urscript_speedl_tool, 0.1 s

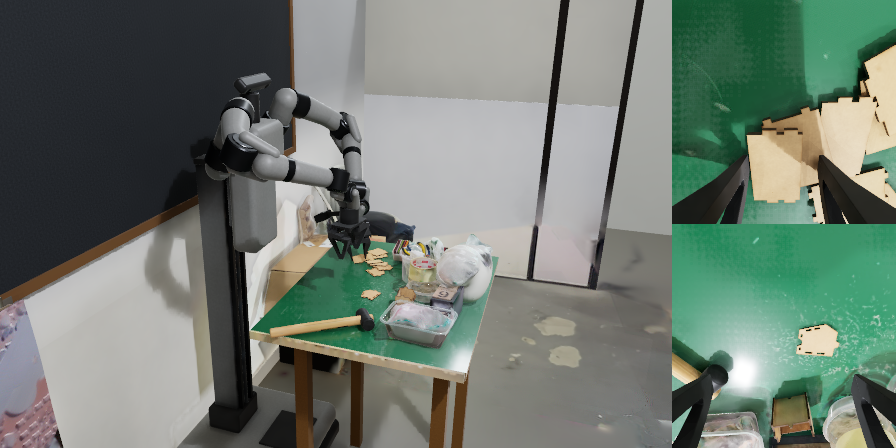R 38 674 1624, -1 100 0, 50 0 87, 89. L 78 817 1910, 14 99 6, 98 -14 13, 43. Camera 832, 0 34 94, 100 0 0

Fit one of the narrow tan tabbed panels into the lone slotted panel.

speedl(in_tool([0.000, 0.000, 0.000, 0.00, 0.00, 0.00]), a=5) # right
rq_move(3) # right
speedl(in_tool([-0.003, 0.005, -0.005, 0.00, 0.00, 0.00]), a=5) # left
rq_move(192) # left
